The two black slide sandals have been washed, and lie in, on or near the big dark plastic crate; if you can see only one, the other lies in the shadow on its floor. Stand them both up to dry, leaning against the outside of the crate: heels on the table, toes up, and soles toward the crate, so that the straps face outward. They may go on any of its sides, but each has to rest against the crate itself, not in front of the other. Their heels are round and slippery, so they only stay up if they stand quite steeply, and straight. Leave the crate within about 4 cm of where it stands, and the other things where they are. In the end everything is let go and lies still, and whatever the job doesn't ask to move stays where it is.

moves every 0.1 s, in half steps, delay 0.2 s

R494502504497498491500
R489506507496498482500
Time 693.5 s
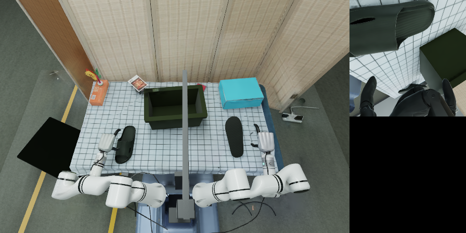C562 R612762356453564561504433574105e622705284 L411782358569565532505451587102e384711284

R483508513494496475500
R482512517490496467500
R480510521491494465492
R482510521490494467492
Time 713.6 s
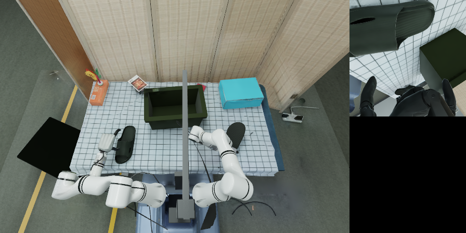C562 R585810351533574559589497455095e557725333 L411782358569565532505451587102e384711284

R500500500500502500460
R500500500500502500460
R498502499500500500460
R498502499500500500460
R498500499498500499460
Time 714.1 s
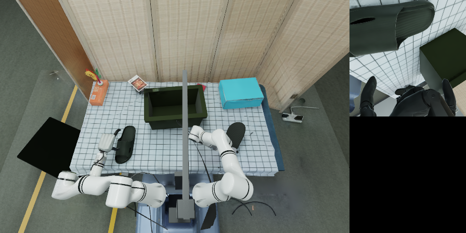C562 R585810351533574559589497454087e557725333 L411782358569565532505451587102e384711284

R498492499
R501484498
R502472501
R506466502
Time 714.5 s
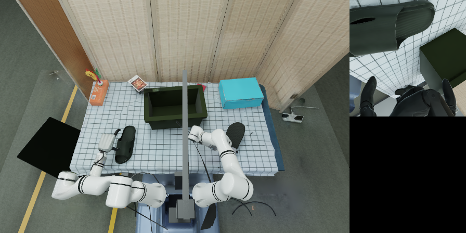C562 R585809350532574558589497455086e557725334 L411782358569565532505451587102e384711284

R504462501
R504460501
R506474502
R506490502
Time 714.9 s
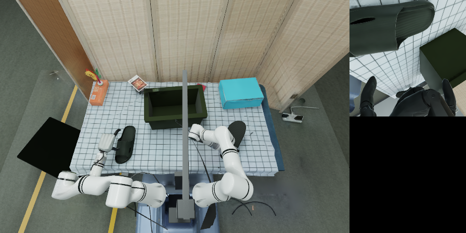C562 R584803350532574558589497455086e560721336 L411782358569565532505451587102e384711284

hold
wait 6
R497496503504492506490 L509500505493498496500
R496494507507486511490 L516500508484494492500
R492492512507478517490 L527496513475492487500
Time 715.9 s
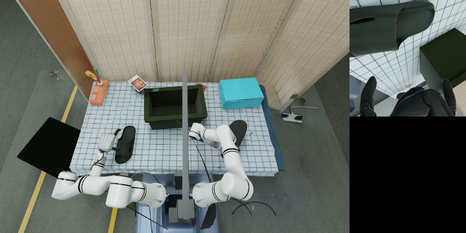C562 R585801351532574559589497455086e562718336 L411782358569565532505452588102e384710284

R489490515510472520490 L533496515470490484500
R488490517511472523490 L537496516470490484500
R488492517509472522490 L537496515470488484500
R489494520509472522490 L537496515470488484500
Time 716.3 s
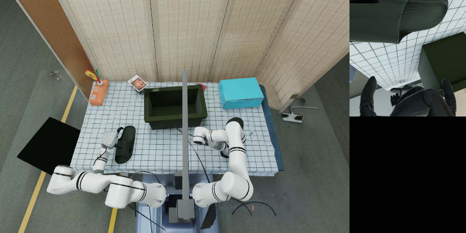C562 R583799353512573568595511471086e572712337 L417782360573563525495469595102e383701289

R489496521511472523490 L539496515468490483500
R490496524511472523490 L539494515469490485500
R490496524509470522490 L541492516469490485500
R492496525509470522490 L544492513470490484500
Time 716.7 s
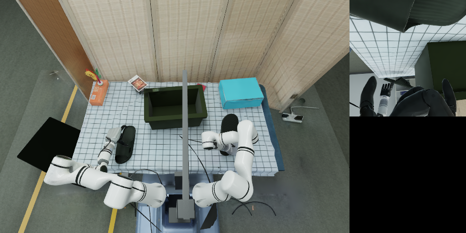C562 R580797357485567572596528493086e584704334 L423782363579559517483493598102e385690296

R492496523509472522490 L543490510470490484500
R491494520511472523490 L546490507470488484500
R487494519511472523490 L546488507469488485500
R487490515511472523490 L552486503469488485500
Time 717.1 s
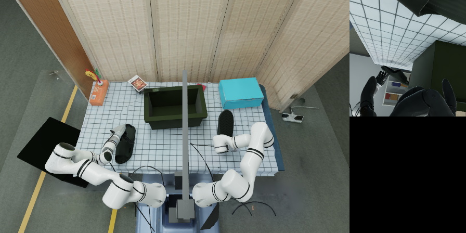C562 R579796361460558571589543515086e597698328 L431781365584553512475519595102e391679305

R484486509511472523490 L551484498469486485500
R484482503511470523490 L553482492470486488500
R479478499511470523490 L554480491470486488500
R475476492511472523490 L557478487470486488500
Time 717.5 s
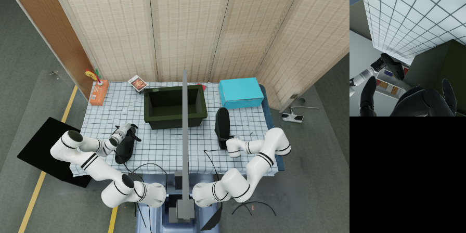C562 R576794364438544565576554537086e608692317 L442779365588546510469543585102e402668313

R470472488513470523490 L559478486470486488500
R468470483514470522490 L562476485470484488500
R467470478515470520490 L563476483470484490500
R462472475515470520490 L563476483470486490500
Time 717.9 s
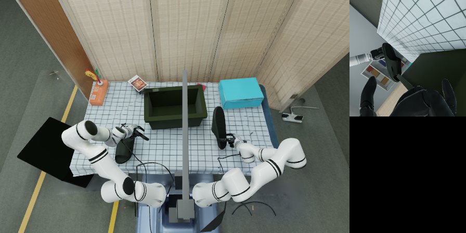C562 R572788363420527553557560556086e616688302 L454775362591540510465564569102e420658319

R459474472515470520490 L560476484470484490500
R454480468514470522490 L556480483470486490500
R451484465514470522490 L556480479470488490500
R450490466514470522490 L555482480470488490500
